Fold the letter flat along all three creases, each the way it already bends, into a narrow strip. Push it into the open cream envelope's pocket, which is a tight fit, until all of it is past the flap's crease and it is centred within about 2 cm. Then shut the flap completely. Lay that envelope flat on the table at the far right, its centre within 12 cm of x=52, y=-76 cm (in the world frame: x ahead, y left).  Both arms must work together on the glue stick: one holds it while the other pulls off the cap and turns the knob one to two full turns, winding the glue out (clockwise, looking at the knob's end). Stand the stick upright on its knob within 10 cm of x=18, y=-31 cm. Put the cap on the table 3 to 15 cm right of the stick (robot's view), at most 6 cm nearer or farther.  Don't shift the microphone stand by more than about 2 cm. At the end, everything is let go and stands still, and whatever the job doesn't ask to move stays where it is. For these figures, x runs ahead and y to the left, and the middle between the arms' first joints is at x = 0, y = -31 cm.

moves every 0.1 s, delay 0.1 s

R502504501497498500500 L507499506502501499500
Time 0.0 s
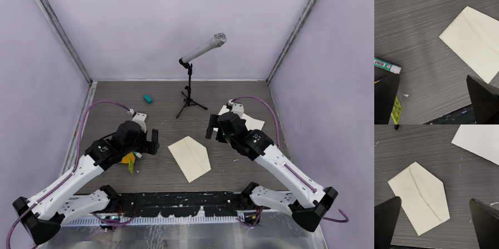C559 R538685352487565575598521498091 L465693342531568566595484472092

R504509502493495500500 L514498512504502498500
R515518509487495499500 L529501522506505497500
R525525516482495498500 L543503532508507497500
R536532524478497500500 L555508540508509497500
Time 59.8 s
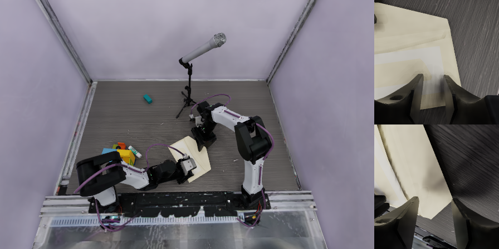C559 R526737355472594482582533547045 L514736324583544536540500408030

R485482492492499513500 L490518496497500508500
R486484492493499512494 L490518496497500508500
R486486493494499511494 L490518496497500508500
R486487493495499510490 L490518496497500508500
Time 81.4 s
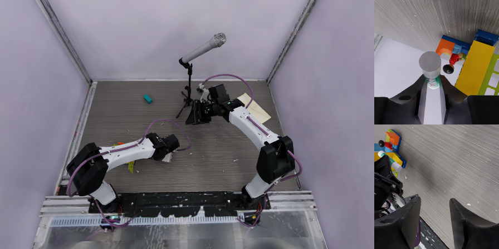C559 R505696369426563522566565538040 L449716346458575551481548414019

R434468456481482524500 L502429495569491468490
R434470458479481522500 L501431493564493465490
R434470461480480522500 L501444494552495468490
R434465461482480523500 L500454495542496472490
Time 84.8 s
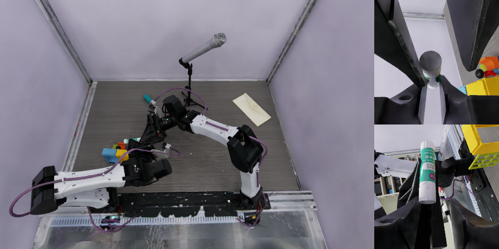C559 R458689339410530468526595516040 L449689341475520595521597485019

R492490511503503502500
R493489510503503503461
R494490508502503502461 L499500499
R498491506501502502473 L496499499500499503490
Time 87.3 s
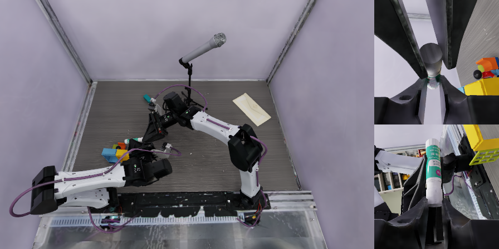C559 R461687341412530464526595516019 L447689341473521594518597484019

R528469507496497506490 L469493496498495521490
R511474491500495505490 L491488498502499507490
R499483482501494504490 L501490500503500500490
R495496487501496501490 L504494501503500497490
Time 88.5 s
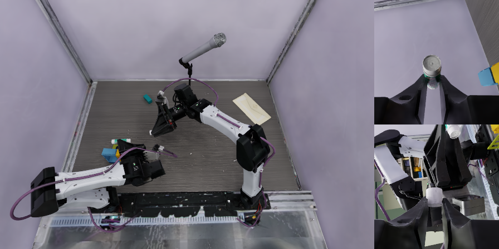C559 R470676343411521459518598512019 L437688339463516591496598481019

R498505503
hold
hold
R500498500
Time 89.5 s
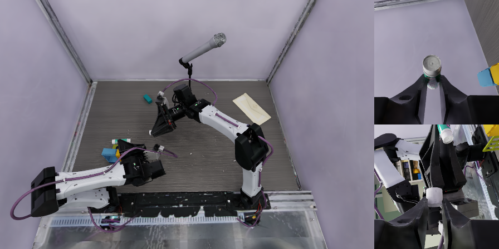C559 R469678344411523460520597511019 L437688339463516591497598482019

hold
R509510500503499495490
R518520500507498490490
R533529501517497483490
R546537504525496478490
R561540496532493473490 L500502500500500497490
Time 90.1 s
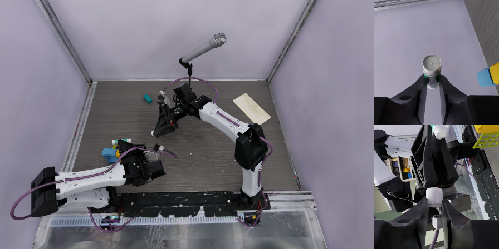C559 R473680345413532462525594522019 L437688339463516591497598481019

R571540485535490469490 L500504499499499495490
R579537469536484467490 L504507500497497486490
R585526458537478467490 L509509500496494477490
R588522453535473467490 L517510502494491465490
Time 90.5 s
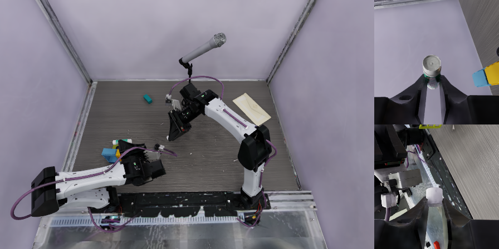C559 R490691344428563471544573552019 L439689339464520591504598480019

R587526452533470467490 L522512502492488456490
R582535455529467466490 L524513502491486449490
R580542460527466465490 L526513503490484445490
R572547470525465466490 L529514503490485443490
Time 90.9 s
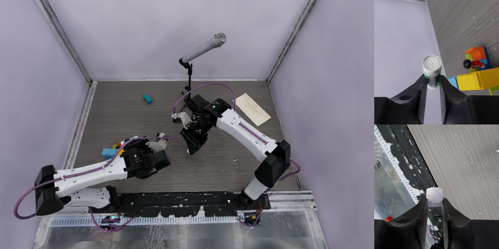C559 R511696331455587481539539584019 L446690341467539586545586478019

R566551476524464467490 L533513503491485441490
R547554490521463468490 L537511504492485439490
R530556503519461469490 L540506505494486436490
R505558520517461471490 L542501506494486435490
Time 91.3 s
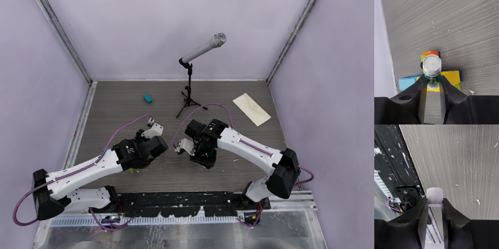C559 R528710321489599489512512599019 L453694342480559578585550484019

R490563529515461470490 L544497507495487434490
R487563527512467473490 L546496507495490434490
R488558522511472477490 L546498507494492434490
R496540514508481485490 L546497507494494434490
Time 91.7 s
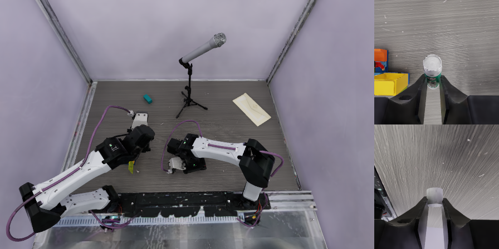C559 R524730326517598501476504597019 L461693344506566575600493498019

R502528508506487490490 L546491508495496433490
R508516504504493493490 L547484508497500432490
R512511501503496494490 L547477508499503431490
R515508498501497493490 L544472508500506432490
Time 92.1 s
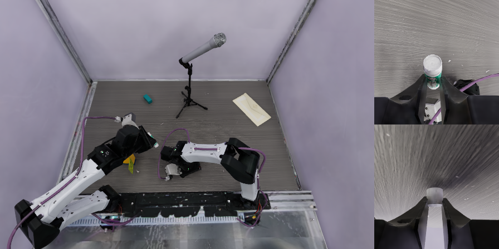C559 R520738329522597508465500594019 L469697346535559572579440511019

R516506496501498492490 L541468508502509433490
R518501495500498492534 L533473507503509442490
R519497494500499491534 L527479505504509451490
R515489496501496495532 L520485502504508465490
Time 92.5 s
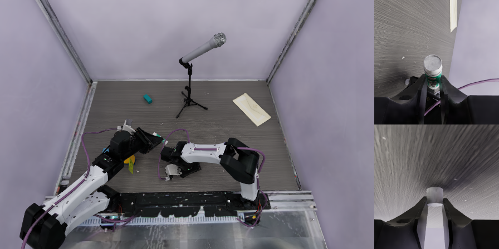C559 R520739329523597509464500593034 L477700349560538571537409517019

R512481498502493498500 L513488500504506476490
R502468502508484510500 L507482499506504484490
R494456506513477521500 L504480499508503489490
R484445509522468534500 L501483499508502493490
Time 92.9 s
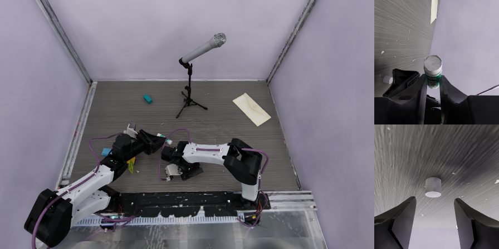C559 R519735330517598513457496590052 L481701349569527568518404520019

R473442513528463542500 L500489498507502496490
R464442516537461545492 L499493497506502497490
R455442519544461546492 L499494497505502497490
R450436520552466546494 L499494498505502498490
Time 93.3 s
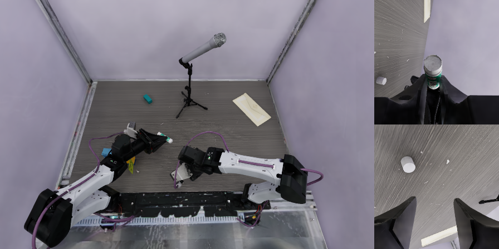C559 R514717331468589533441454567048 L481699349570523568515403518019

R449427520559470548500 L500493499505501498490
R453419517564477549500 L500493500504501499490
R459411513567482553500 L500495499
R466432511561486546500 L500498499
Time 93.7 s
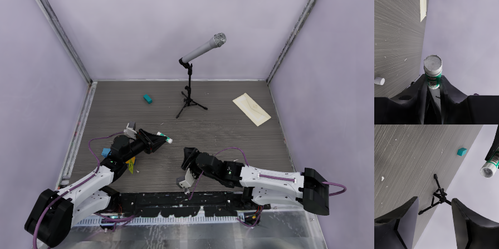C559 R503706335428552547453415522045 L481698349571519568513402515019

R473453509557489540500
R480476508546491530500
R487492507537493522500 L500502501
R495489504530495519500 L500502501
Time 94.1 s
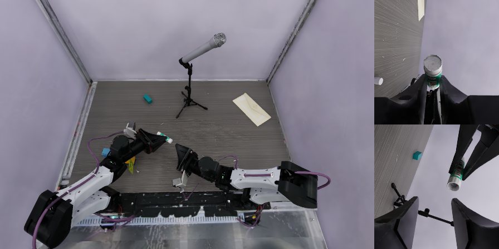C559 R493703338416523550469405491045 L481697349571518568512402513019

R503482502524497517500 L500502501
R507473499518498516500 L500502501
R508464496513499516500
R507467497508499514500
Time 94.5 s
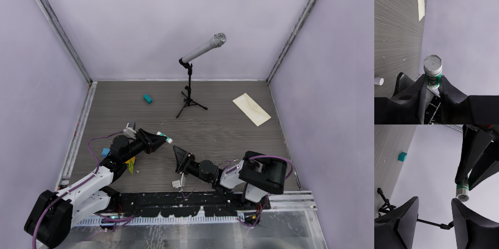C559 R491706340413509549476407474045 L481697349571518568513402513019

R508481497504500509500
R508491497502500505500
R508494498501500504500
R507496498501500503500
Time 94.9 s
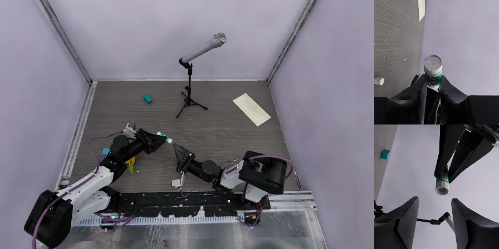C559 R491700339413500549483406469045 L481697349571519568513402513019

R505496499
R503496500
R501498500
L500498500
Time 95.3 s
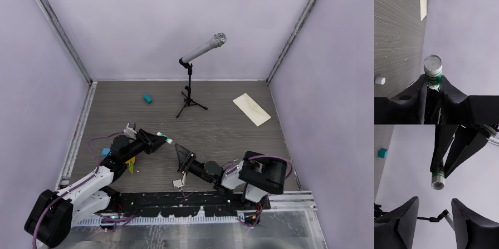C559 R493699339413498549485406468045 L481698349571520567514402514019

L500498500
L500498500
L500498500
L500498500
L500498500
L500498500
L500498500
L500498500
L500498500
L500498500
L500498500
L500498500
R498501501
R496501502
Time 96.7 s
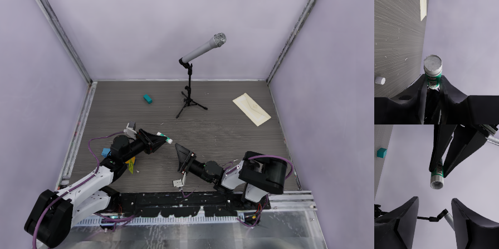C559 R493699339413497549485406468045 L481698349571519567514402514019

R491500506
R487499509
R482497512
R479496514
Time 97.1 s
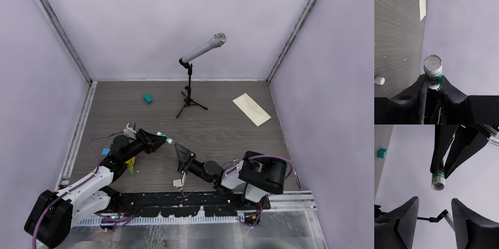C559 R492699340413497549485406468045 L481697349571519567514402514019

R480498512
R483501511
R487502508
R490502507
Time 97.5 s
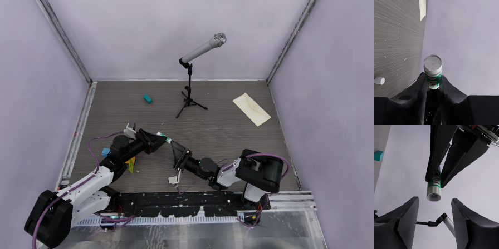C559 R488698342413497549486406468045 L481697349571519567514402514019

R492501506
R493500505
R493502506497500501500
R493504506494500502500
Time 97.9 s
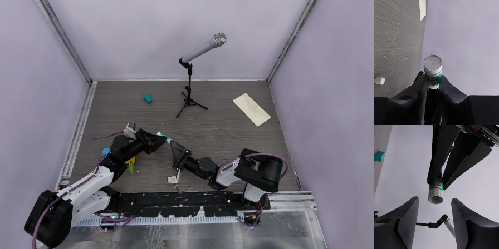C559 R487698342413497549485406469045 L481697349571519567514402514019

R494506505483500508460
R496509503472499514460
R495506501456498524468
R496507500443498530483 L501496500
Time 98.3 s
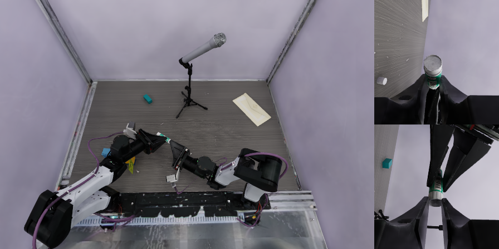C559 R486699343412497548493402482018 L481698349570521568515402515019

R496504499433497535483 L502495500
R497503499428497538483 L502496500
R496502498425495540490 L501496500
R496502499424495541490 L501497500
